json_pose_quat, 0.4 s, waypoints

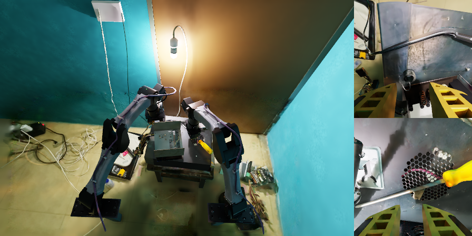R 388 -130 38, 2 -2 -100, -94 -34 -2, 24. L 436 61 66, -2 -16 -99, 4 -99 16, 37. Camera -128 -43 961, 56 0 -83, 3 -100 2
{"right": {"position": [0.388, -0.130, 0.038], "rotation": [0.001, 0.819, -0.573, 0.015], "gripper": 0.024}, "left": {"position": [0.436, 0.061, 0.066], "rotation": [0.080, 0.997, 0.019, -0.011], "gripper": 0.037}}

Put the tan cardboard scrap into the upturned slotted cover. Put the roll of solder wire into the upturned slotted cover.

{"right": {"position": [0.380, -0.128, 0.024], "rotation": [0.002, 0.819, -0.574, -0.005], "gripper": 0.025}, "left": {"position": [0.420, 0.061, 0.052], "rotation": [0.033, 0.998, 0.044, -0.041]}}
